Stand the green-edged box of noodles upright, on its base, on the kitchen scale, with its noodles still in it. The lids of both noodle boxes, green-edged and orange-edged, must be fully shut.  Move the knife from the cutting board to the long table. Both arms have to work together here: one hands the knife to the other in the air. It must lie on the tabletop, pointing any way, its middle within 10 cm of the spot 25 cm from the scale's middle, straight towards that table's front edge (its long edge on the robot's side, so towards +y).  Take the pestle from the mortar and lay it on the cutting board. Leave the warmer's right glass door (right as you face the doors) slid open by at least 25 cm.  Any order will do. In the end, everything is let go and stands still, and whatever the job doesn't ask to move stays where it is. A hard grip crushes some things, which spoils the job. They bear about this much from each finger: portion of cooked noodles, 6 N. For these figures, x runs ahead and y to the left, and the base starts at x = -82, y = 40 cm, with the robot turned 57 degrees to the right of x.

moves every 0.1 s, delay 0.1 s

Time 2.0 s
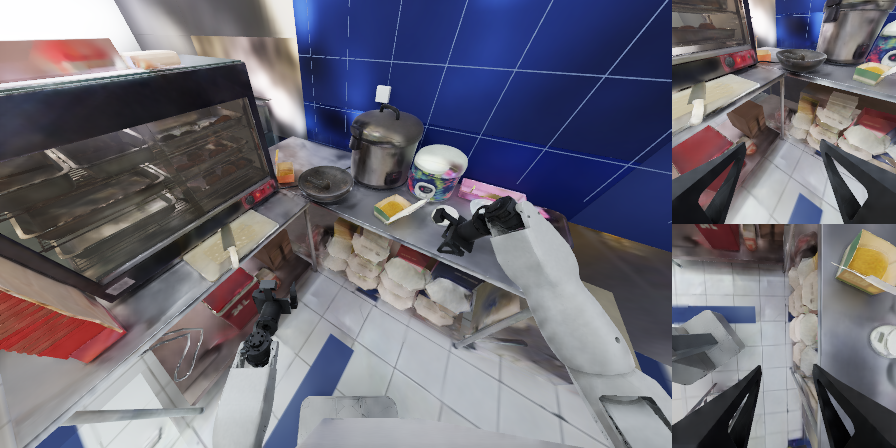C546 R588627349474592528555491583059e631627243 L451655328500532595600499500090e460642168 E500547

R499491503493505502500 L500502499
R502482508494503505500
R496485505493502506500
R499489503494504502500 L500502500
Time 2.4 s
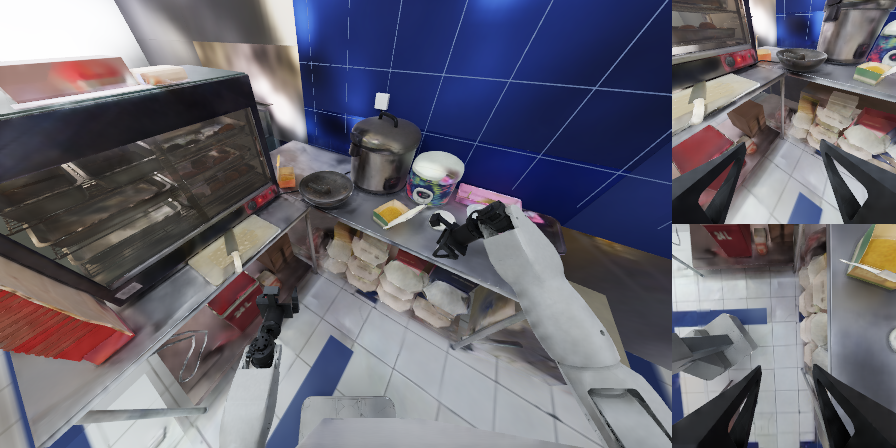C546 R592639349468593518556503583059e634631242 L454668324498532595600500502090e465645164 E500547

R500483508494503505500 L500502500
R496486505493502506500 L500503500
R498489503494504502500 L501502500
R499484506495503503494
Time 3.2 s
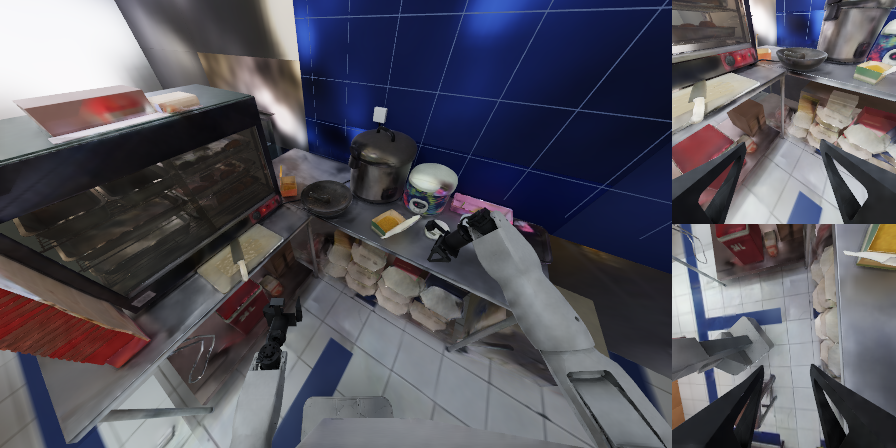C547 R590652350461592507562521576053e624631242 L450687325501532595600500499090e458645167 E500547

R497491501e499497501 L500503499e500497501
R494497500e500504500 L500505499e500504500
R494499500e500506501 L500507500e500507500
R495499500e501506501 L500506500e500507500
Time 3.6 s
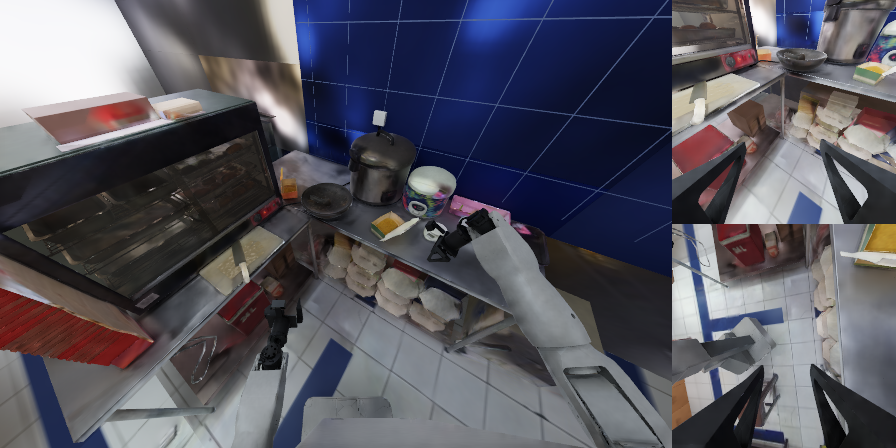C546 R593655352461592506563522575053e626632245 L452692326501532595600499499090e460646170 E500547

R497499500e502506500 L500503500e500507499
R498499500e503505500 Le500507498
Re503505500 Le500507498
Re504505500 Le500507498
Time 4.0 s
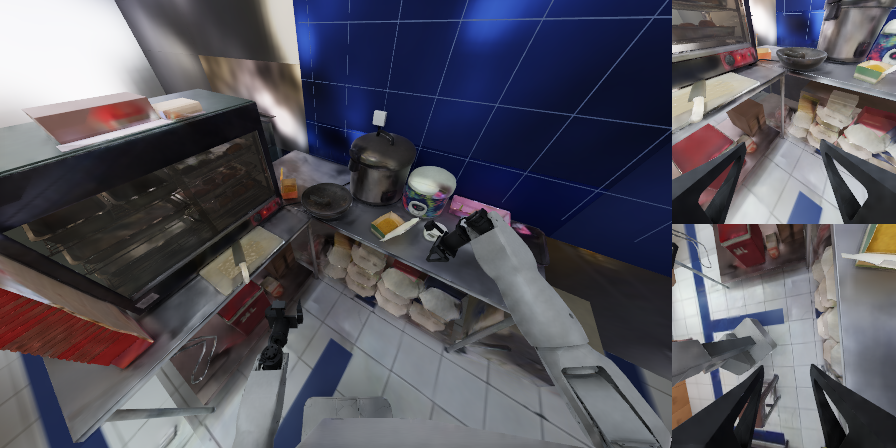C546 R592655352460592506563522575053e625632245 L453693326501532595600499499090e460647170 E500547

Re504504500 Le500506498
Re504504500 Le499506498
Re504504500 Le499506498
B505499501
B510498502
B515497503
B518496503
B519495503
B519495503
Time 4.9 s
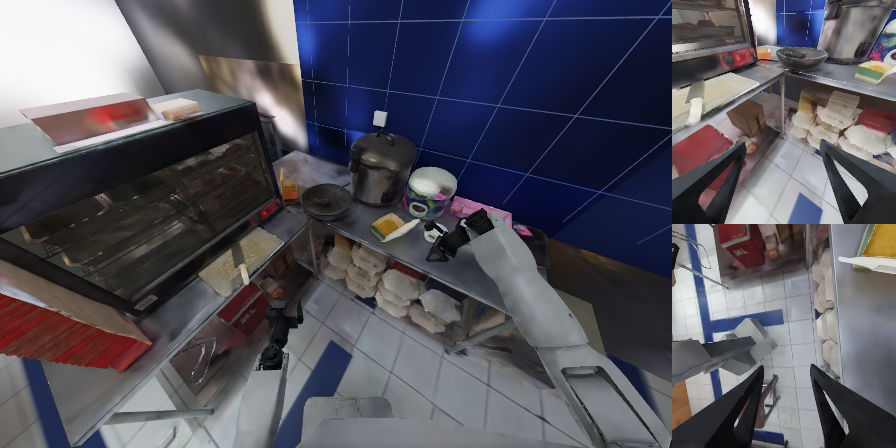C546 R589656355460592506563522575053e622633248 L450694329501532595600499499090e458647173 E500547

B519495503
B520495503
B520495503
B520495503
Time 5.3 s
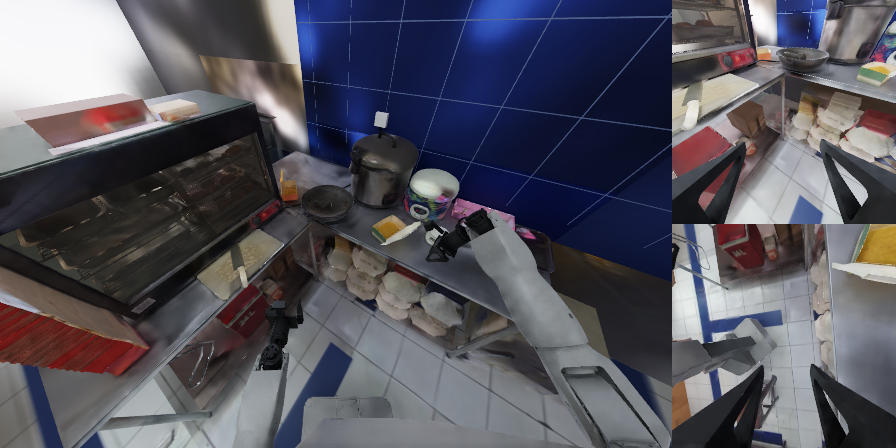C547 R590656355460592506562522575053e624633247 L451695328501532595600499500090e459648172 E500547

B520496503
B519496503
B519496503
B519495503
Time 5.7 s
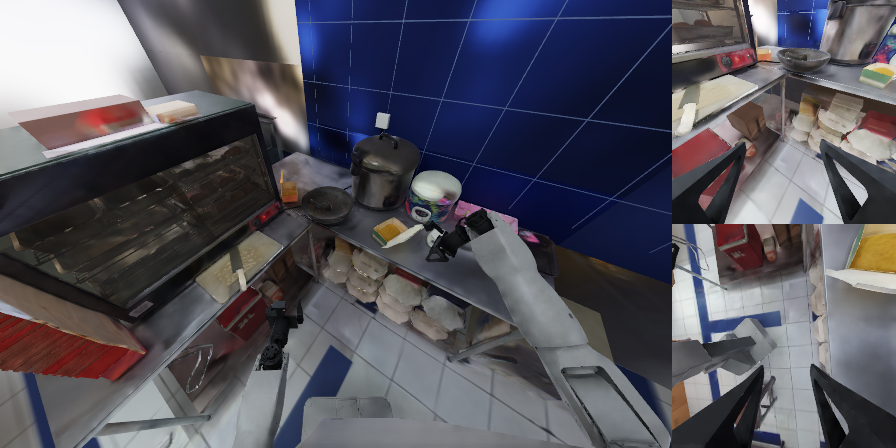C546 R590655355460592506562522575053e624631248 L451693328500532595600499500090e460646172 E500547

B520495503
B520495503
B520495504
B520495504
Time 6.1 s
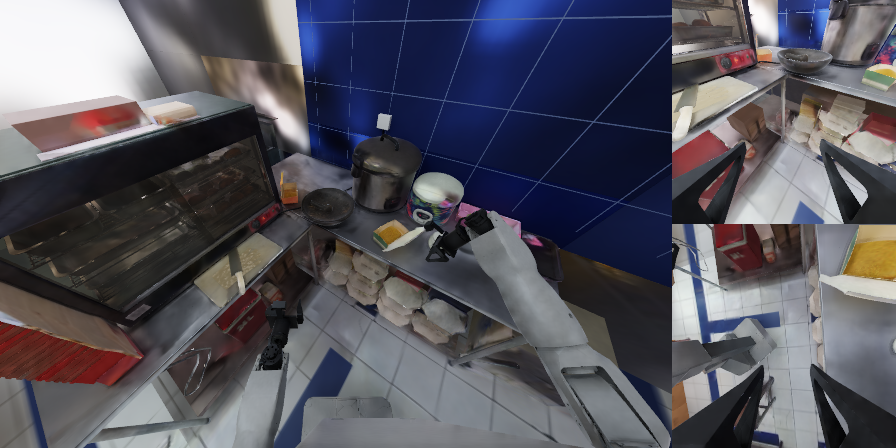C546 R594655354460592506562522575053e628631247 L455693327500532595600499500090e465646171 E500547

B519495503
B519495503
B519496503
B520496503
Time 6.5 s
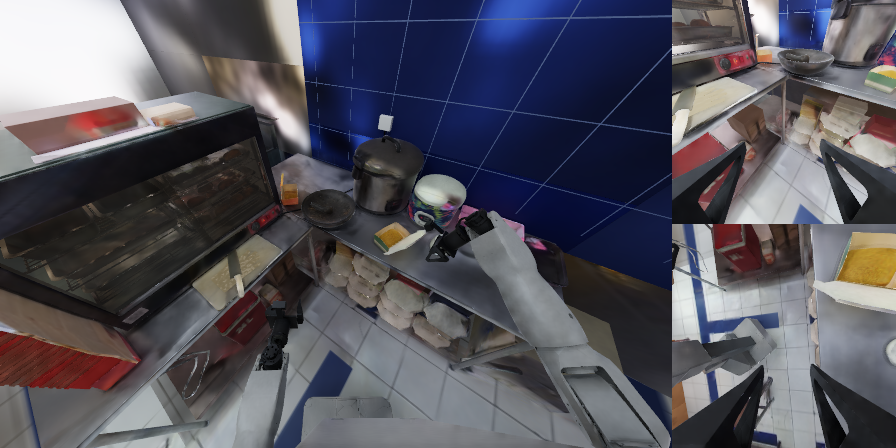C546 R593657355460592506563522574053e625634248 L454695330501532595600499499090e460648174 E500547

B520496503
B520495503
B520495503
B519495503
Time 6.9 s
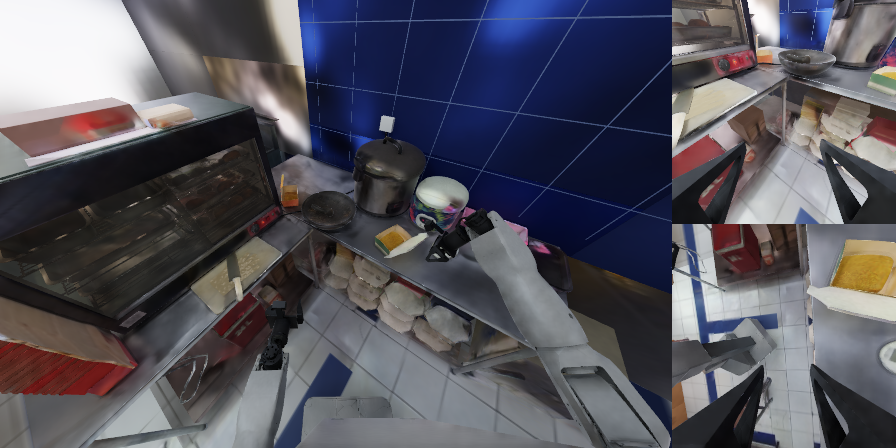C546 R588658356460592506562522576053e623634249 L449696328500532595600499501090e459649172 E500547

B519495503
B519495504
B520495504
B520495503
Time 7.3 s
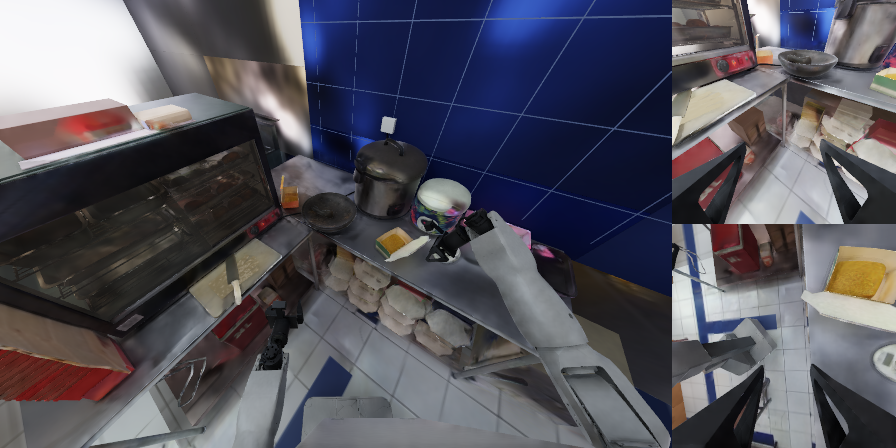C546 R589653354460592506562522576053e623629247 L450691327500532595600499501090e460644171 E500547

B520495503
B520495503
B519496503
B519496503
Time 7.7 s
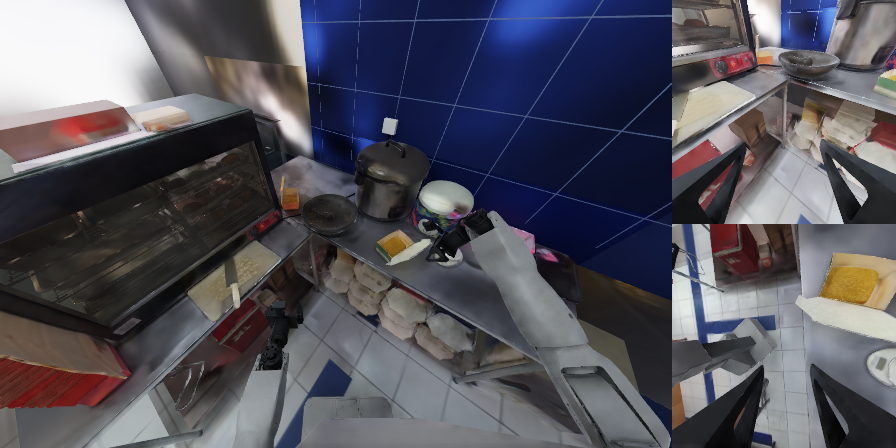C546 R591655351460592506563522575053e624631244 L452693325501532595600499499090e459646169 E500547

B519496503
B519495503
B520495503
B520495503
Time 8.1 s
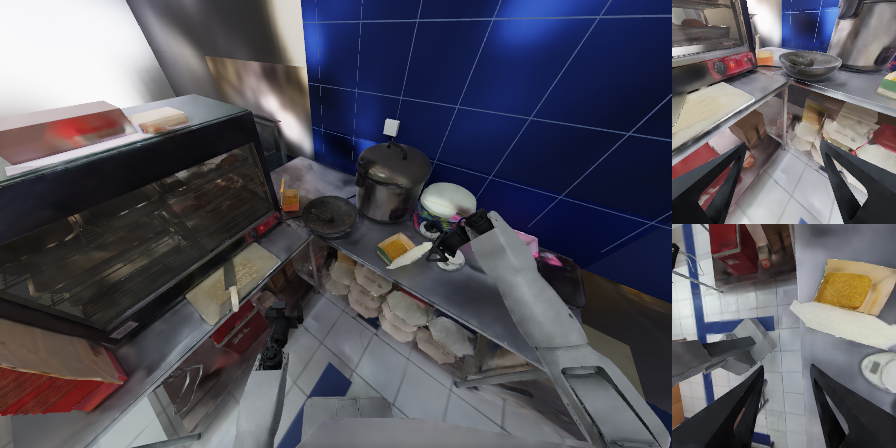C546 R589655355460592506562522575053e622631248 L449693329501532595600499500090e458646173 E500547

B520495504
B520495504
B519495503
B519495503
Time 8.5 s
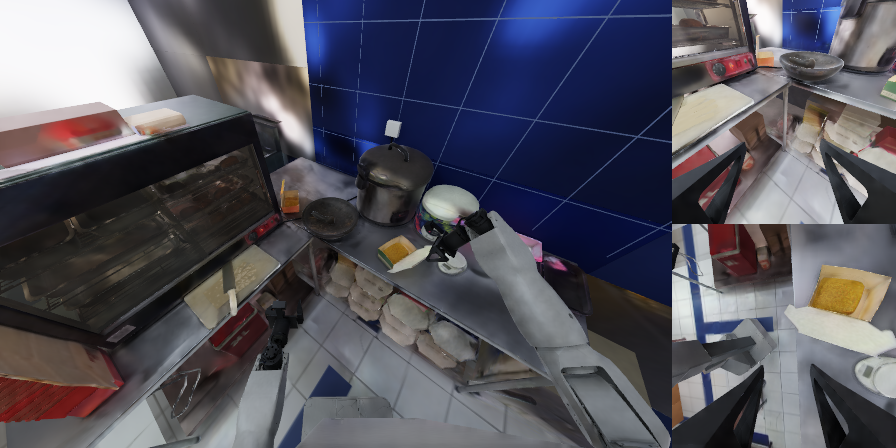C546 R590656354460592506562522575053e624633247 L451695328500532595600499500090e460648171 E500547

B519495503
B520495503
B520495503
B520496503
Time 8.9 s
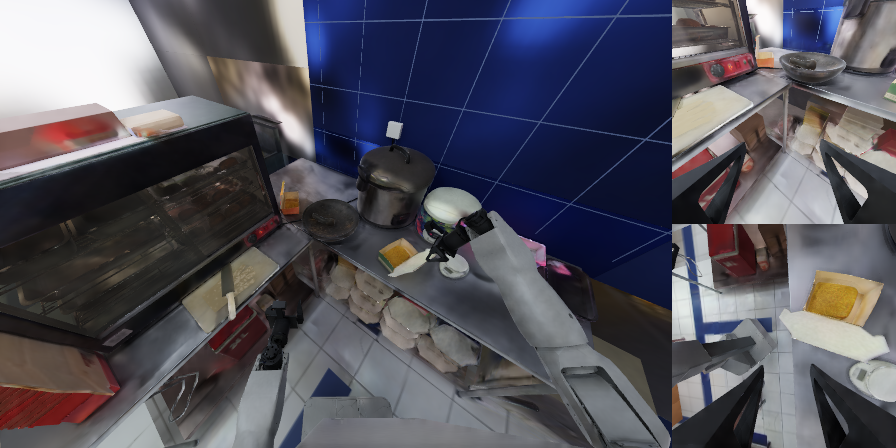C547 R590657354460592506562522575053e624633247 L451695327500532595600499500090e461648171 E500547

B520496503
B519496503
B519495503
B519495504
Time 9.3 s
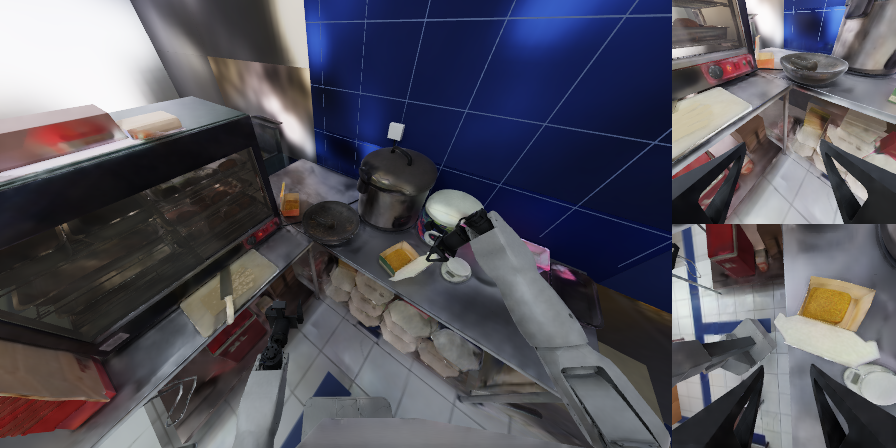C547 R596656353460592506562522575053e630633246 L457694326500532595600499500090e466647170 E500547

B519495504
B520495503
B520495503
B520495503
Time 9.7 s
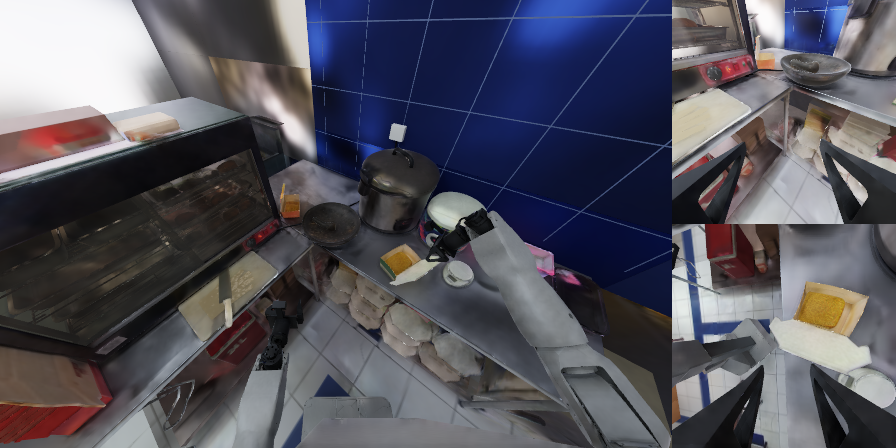C546 R589654352460592506563522574053e621631245 L449692327502532595600499499090e456645171 E500547

B520495503
B520495503
B519495503
B519495503
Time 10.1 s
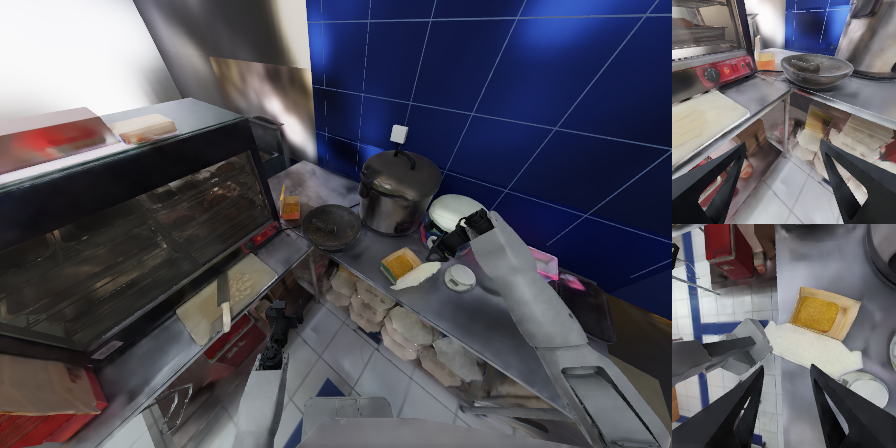C547 R590657354460592505561522576053e626633248 L452695326499532595600499501090e463648170 E500547

B519495503
B519496503
B520496504
B520496504
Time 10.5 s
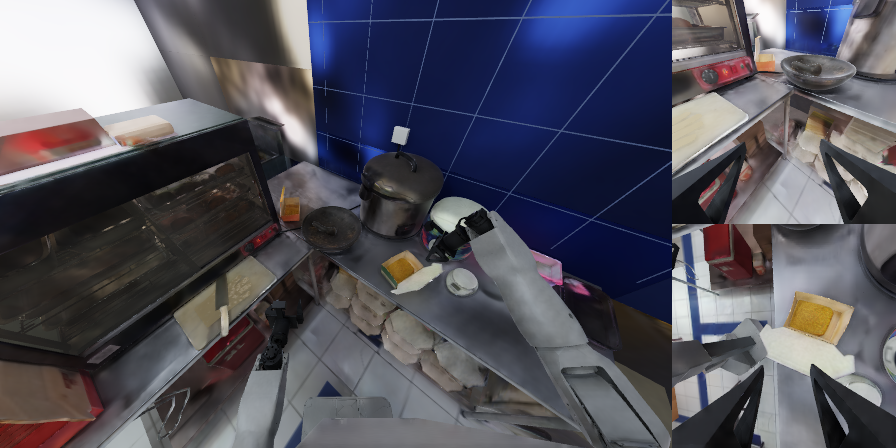C546 R589654355460592506563522575053e622631248 L450692329501532595600499499090e458645173 E500547

B520495503
B520495503
B519495503
B519495503
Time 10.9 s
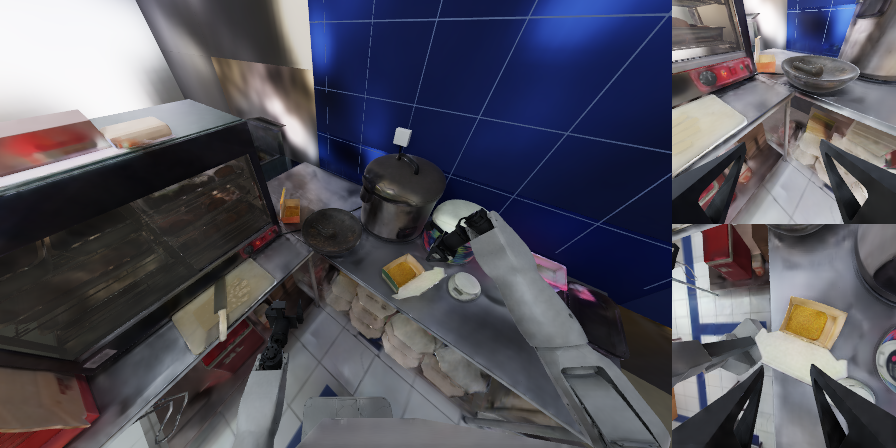C546 R591654355460592506562522575053e625631248 L452693328500532595600499500090e461646172 E500547

B519495503
B520495503
B520495503
B520495503
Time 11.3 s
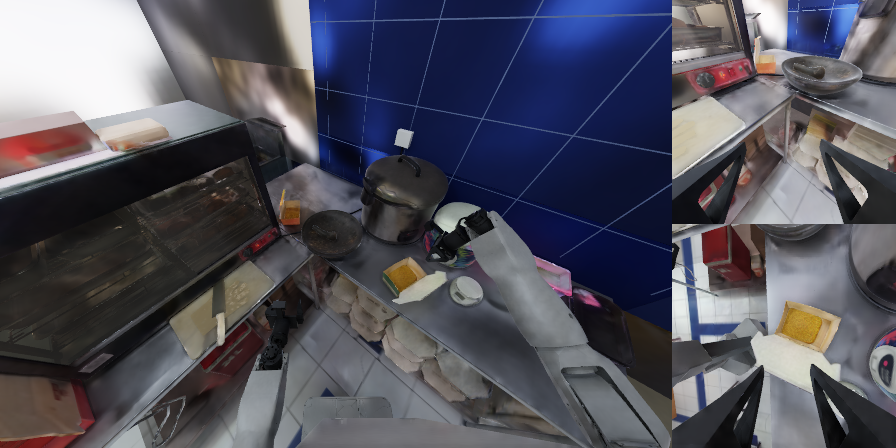C546 R590655355460592506563522575053e624632248 L451694329501532595600499499090e459647173 E500547

B520495503
B519495504
B519495504
B519495503
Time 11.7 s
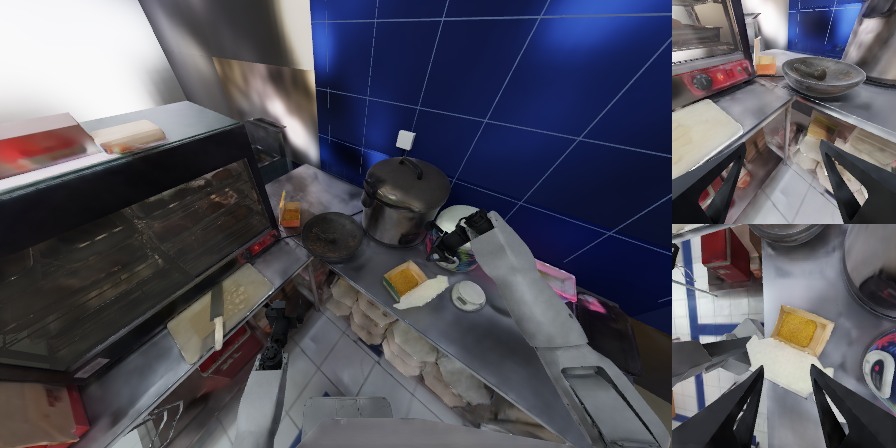C547 R592657354460592506562522575053e627634247 L453695326500532595600499500090e463648170 E500547

B519496503
B515497502
B510498501
B505498501
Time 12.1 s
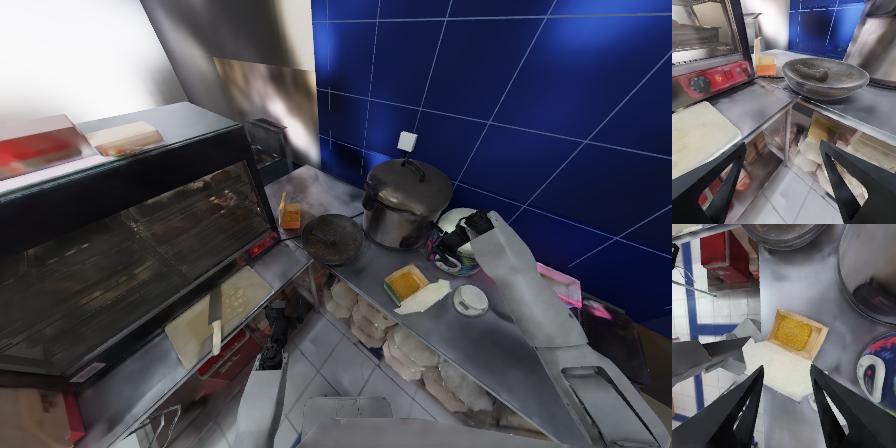C546 R593655359460592506562522576053e627632252 L454694331500532595600499501090e464647175 E500547

hold
hold
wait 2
R506512502501502500500
R512526505501504500500
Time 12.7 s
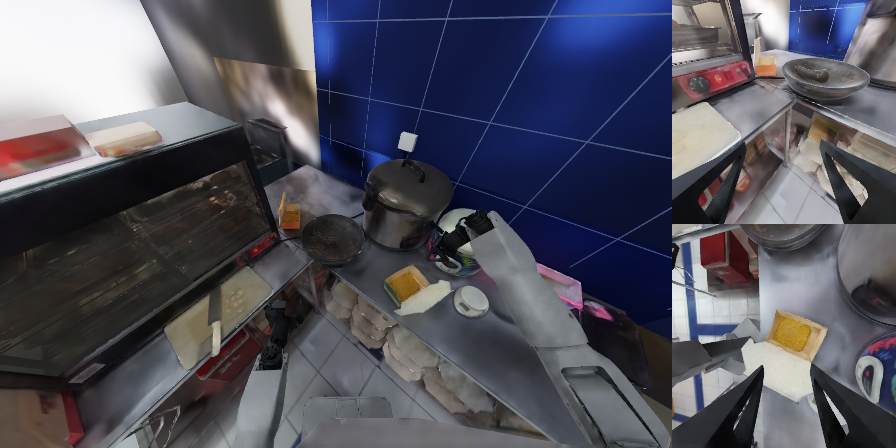C546 R593655359461592507562521575053e627633252 L454694331500532595600499501090e464647175 E500547

R508525501500503501500
R505528499499503502500e501501492
R508529502501503502500e501501493
R516535503500505500500
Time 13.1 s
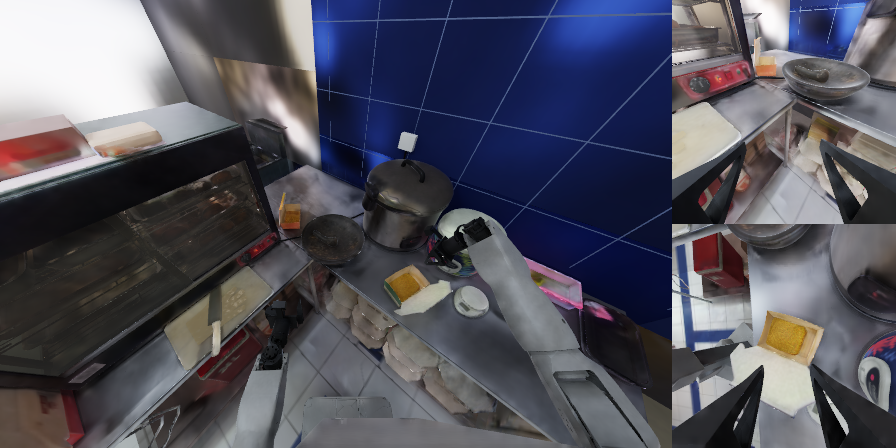C546 R595665361459591510565521573053e624635249 L454694331500532595600499501090e464647175 E500547

R516524502500504500500
R509526501500504501500
R507530503501505502500
R510536504501506502500
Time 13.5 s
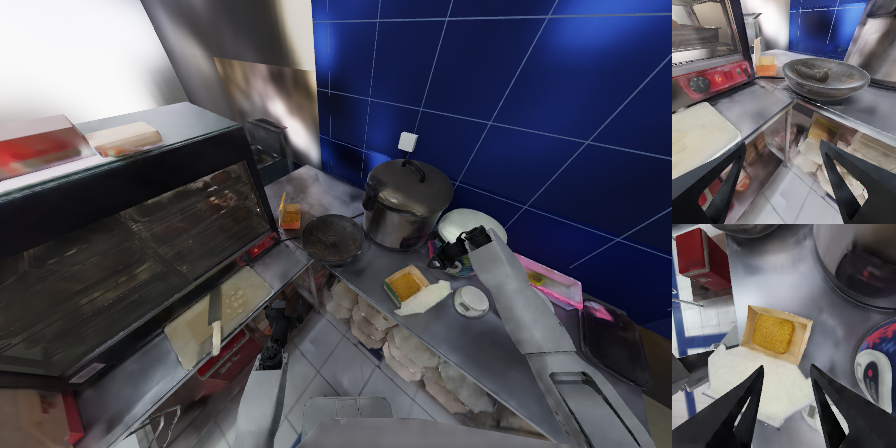C546 R603675363462591515571519568053e622637248 L454694331500532595600499501090e464647175 E500547

R506528500500504502500
R506526501501506502490
R508525504503508502490
R509527503503509502494
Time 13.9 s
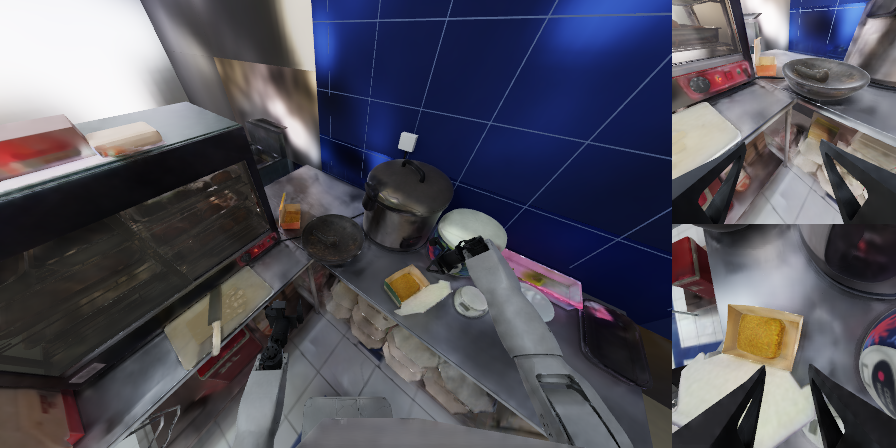C546 R607686365462590521576518562046e616640247 L454694331500532595600499501090e464647175 E500547

R503525499501507502500
R500517498500504502500
R501512500501503502494e481505501
R504510502501504501494e480505502
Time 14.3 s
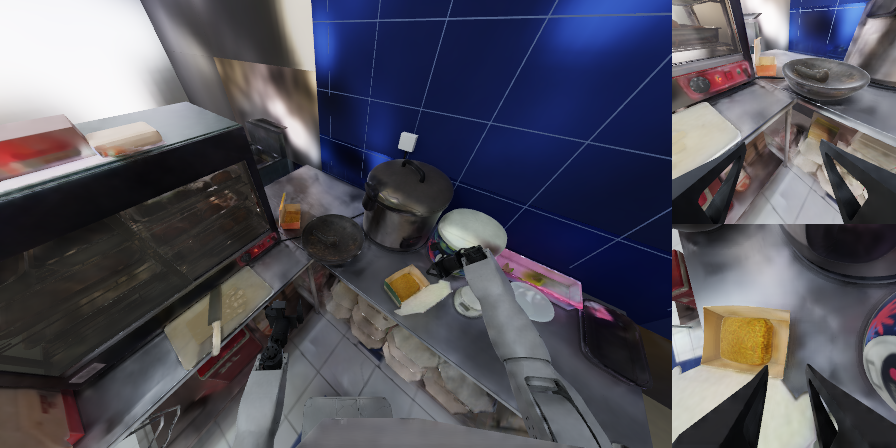C546 R610695366463589526581518556042e610643245 L454694331500532595600499501090e464647175 E500547

R502511502501504501500
R495510501501502502500
R499507501501503501500
R502506501501503501500
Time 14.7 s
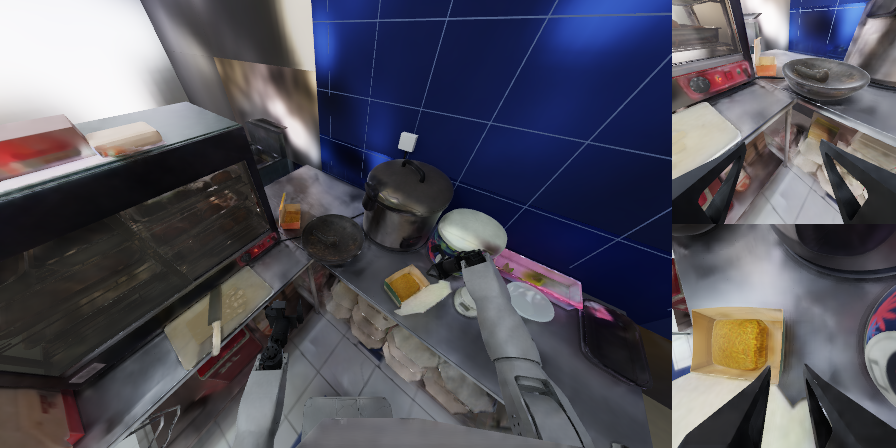C546 R611698367463588529584517552037e604645246 L454694331500532595600499501090e464647175 E500547

R502506500501503501500
R503506500e487502503
R499504500e488501503
R494503500
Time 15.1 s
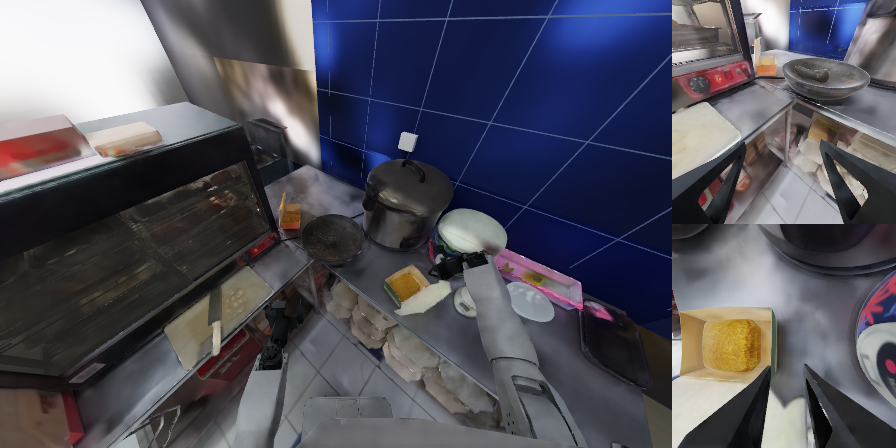C546 R614700367465588532586516549037e602646246 L454694331500532595600499501090e464647175 E500547

R494500500
hold
hold
hold
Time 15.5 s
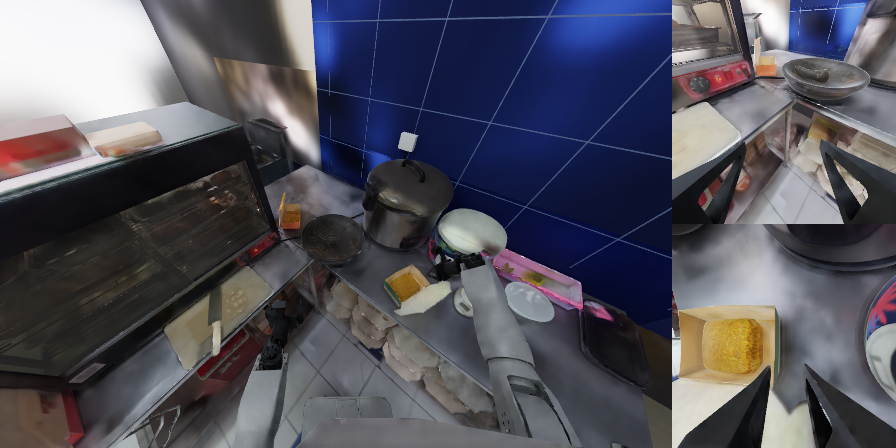C546 R612702367464588531585517549037e599646246 L454694331500532595600499501090e464647175 E500547

R490500501
R481501502500500501500
R479511505
R480521508
R485525508
R489520509e482498514
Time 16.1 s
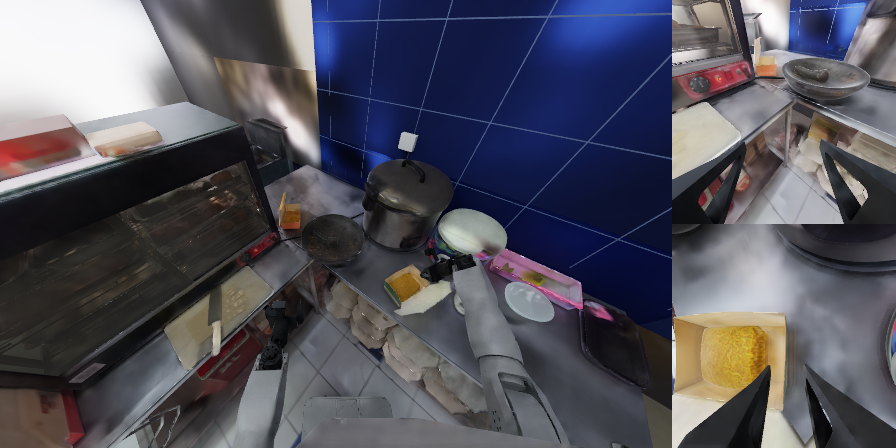C546 R606707368464588531585518549037e595647248 L454694331500532595600499501090e464647175 E500547

R492512508e484498512
R492508507
R494504504500500501462
R499501502500500500462
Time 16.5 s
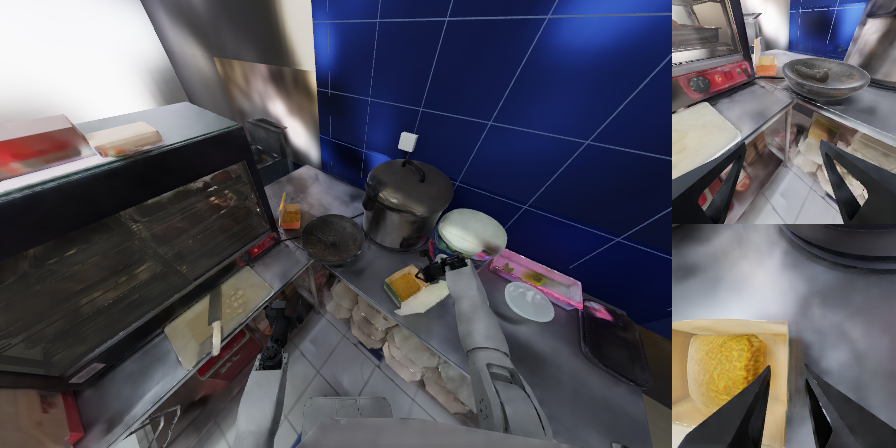C546 R603713370463588531585518549030e590647252 L454694331500532595600499501090e464647175 E500547

R500499501500500500476
R501498501
hold
hold
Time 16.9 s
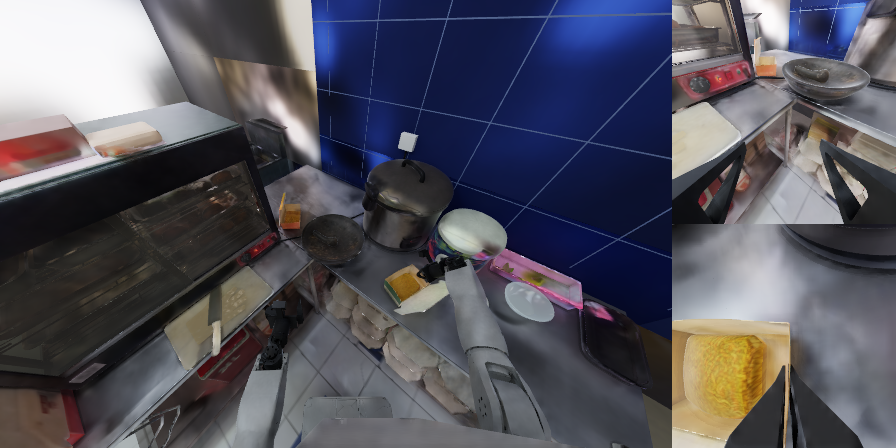C546 R603713371463588531585518550003e590647252 L454694331500532595600499501090e464647175 E500547

R500488501
R500478500
R499466501
R496457503
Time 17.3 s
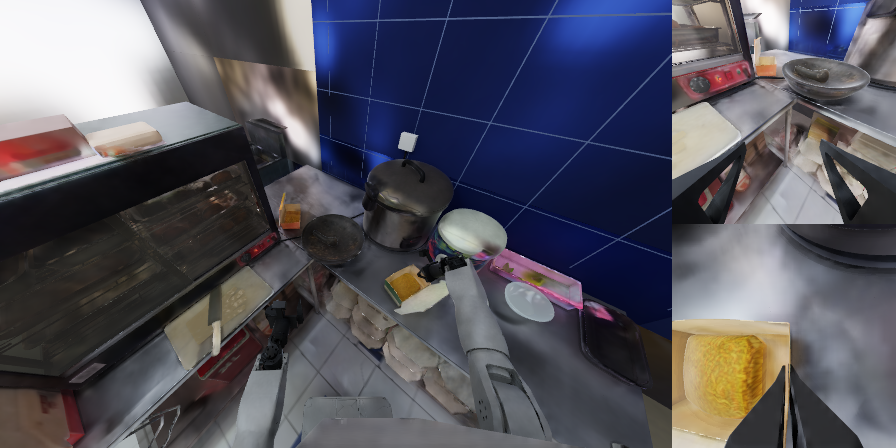C546 R603710370464588530585518549003e590647251 L454694331500532595600499501090e464647175 E500547

R500458504
R501463503e500499499
R500478501e496499500
R497489501
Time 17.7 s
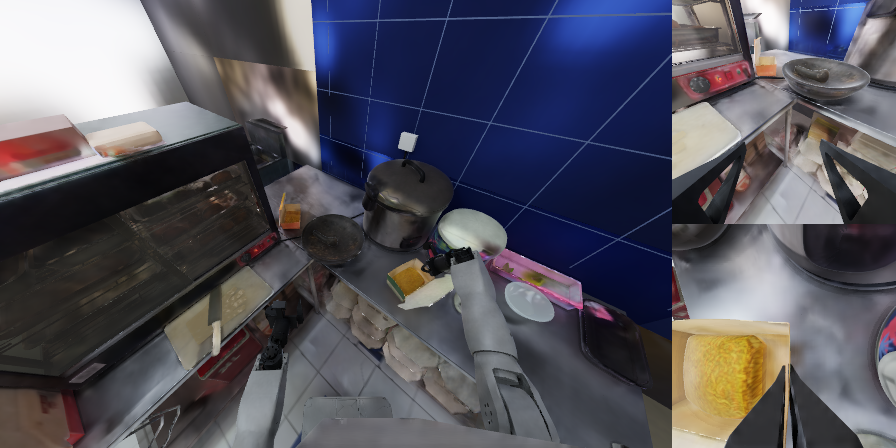C546 R604698370465588531586517549003e592647250 L454694331500532595600499501090e464647175 E500547

R492494501
R492494501
R495494501
R496493502
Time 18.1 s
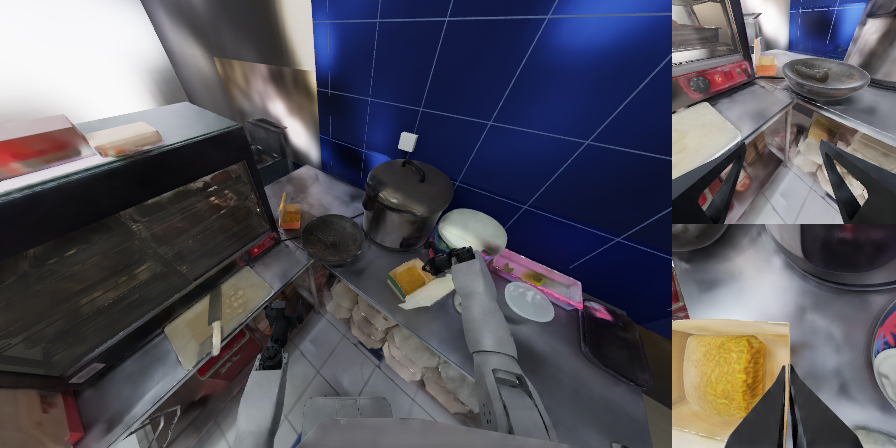C546 R604697370465588531585517549003e592647250 L454694331500532595600499501090e464647175 E500547

R497494502
R498495502
R499496501
R500497501
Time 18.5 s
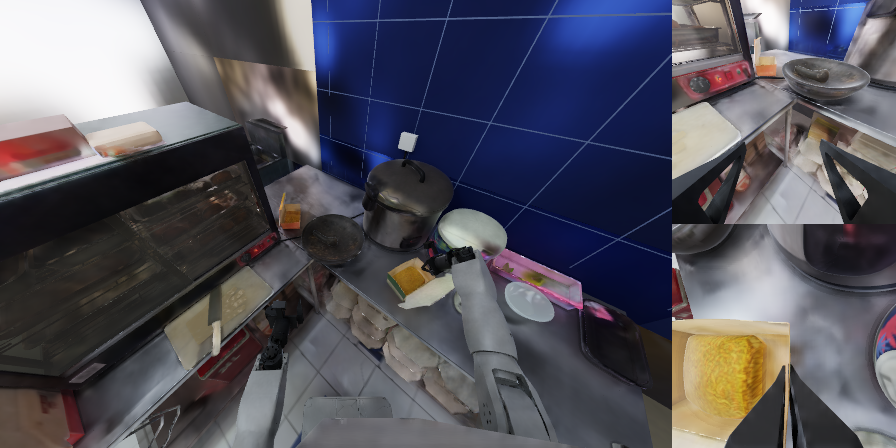C546 R603697370464588531585518549003e592647250 L454694331500532595600499501090e464647175 E500547

R500497501
hold
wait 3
R506497487500502500497
R513496475500503499497
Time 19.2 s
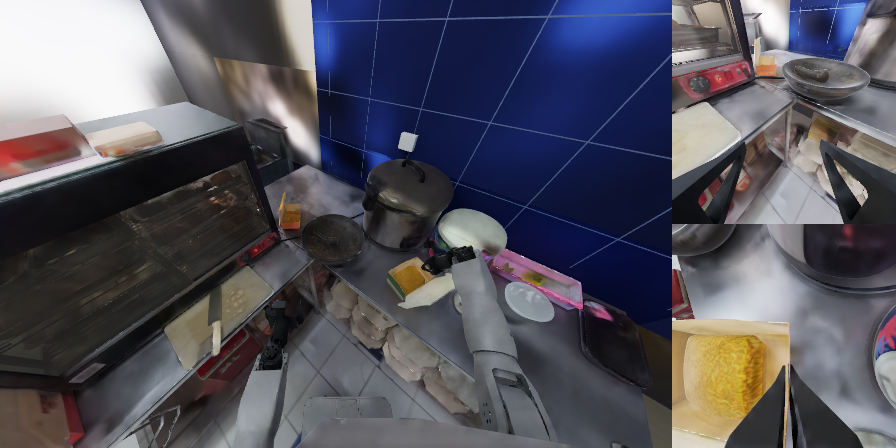C546 R603696370464588531585518549003e592647249 L454694331500532595600499501090e464647175 E500547

R517497465500504499497
R519502461499504499497e495508467
R520502460499504499497e492507469
R512503475
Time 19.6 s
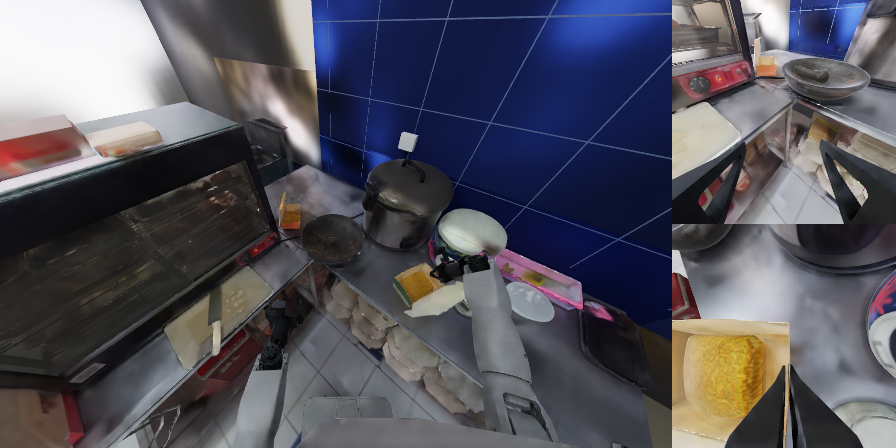C546 R611693358466588534588518544003e592650239 L454694331500532595600499501090e464647175 E500547

R505499479500501500497
R509497474500502501497
R519496466500504500497e492504476
R515501475499503498497e488503486
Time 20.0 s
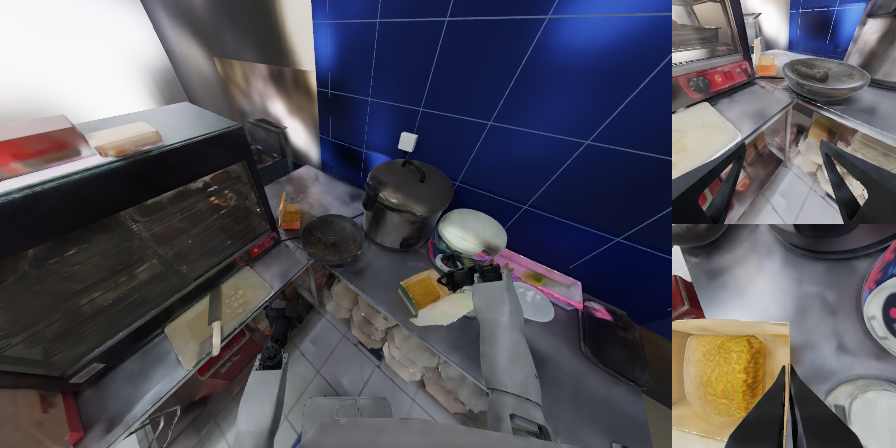C546 R614691350466587536589518541003e591652232 L454694331500532595600499501090e464647175 E500547

R518503480499503498497
R516499483500501501497
R526496478500502501497
R524500483499503498497e501499493
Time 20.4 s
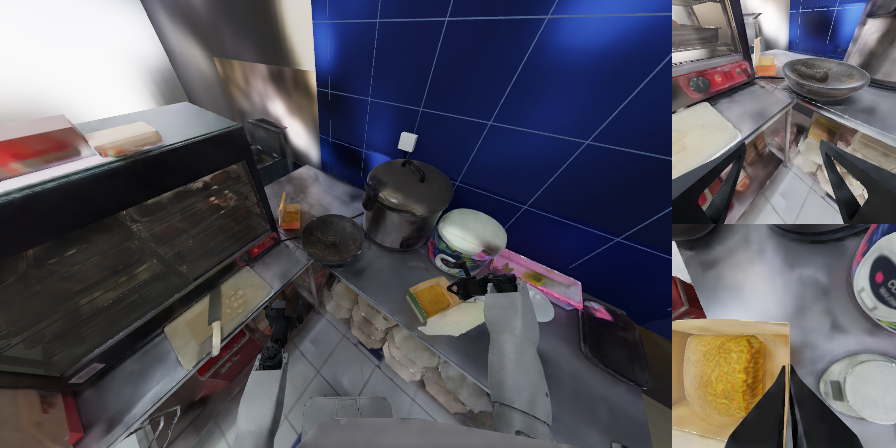C546 R621691342467587537591519537003e589653227 L454694331500532595600499501090e464647175 E500547

R529501490499503497497e504498502
R529499498
R532498500500502501497
R525499499
